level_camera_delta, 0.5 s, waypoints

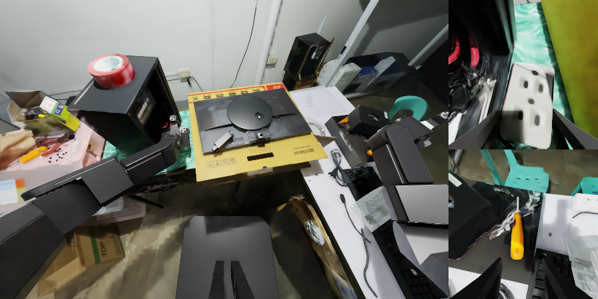R 627 433 275, 69 69 22, 32 -2 -95, 41. L -209 583 398, -6 71 70, 100 1 7, 54. Base. Camera 626, 0 87 49, 100 -1 0

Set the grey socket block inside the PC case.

R500500500500500500501 L499494501502501500459 B500500500
